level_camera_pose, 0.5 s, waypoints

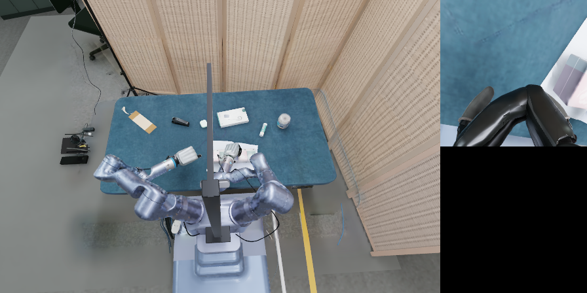R 67 1226 569, 0 100 0, -4 0 100, 67, tips -30 90 120, -42 147 132, -40 74 83, -54 74 72, -70 70 65. L -172 1179 531, 16 98 7, 90 -17 39, 48, tips 19 91 120, 37 137 135, 38 78 89, 45 79 65, 59 73 55. Camera 1271, -1 89 46, 100 1 0
R517807392500600500496500600067t500500500i500500500m500500500r500500500l500500500 L457795383516598507590483539048t500500500i500500500m500500500r500500500l500500500

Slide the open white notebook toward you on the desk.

R516802392500600500496500600045 L457795383516598507591482539046
